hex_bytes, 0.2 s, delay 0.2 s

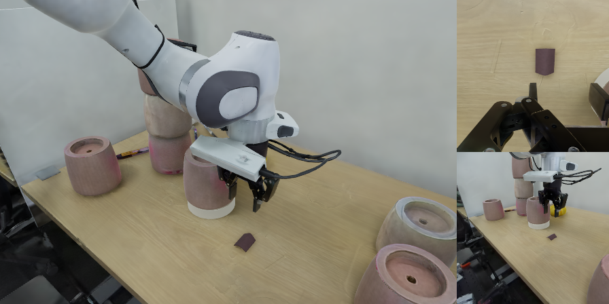R 35 430 495, -3 100 1, -81 -3 59, 59. Camera 556, 0 52 85, 100 0 0

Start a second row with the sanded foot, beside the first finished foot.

7728D57188027F1806226
